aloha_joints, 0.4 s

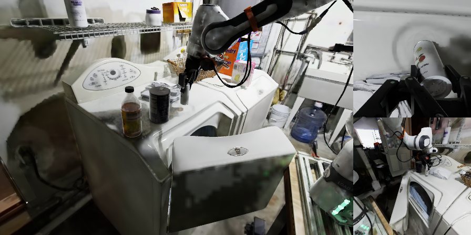R joints -47 15 37 -112 -12 135 9, 637 -126 100, 18 -4 -98, 20 98 0, 41. Camera 355 615 427, 34 -78 -52, -90 -43 7
[-0.812, 0.258, 0.652, -1.947, -0.209, 2.352, 0.156, 0.49]

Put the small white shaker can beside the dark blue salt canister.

[-0.784, 0.315, 0.641, -1.950, -0.270, 2.417, 0.185, 0.01]
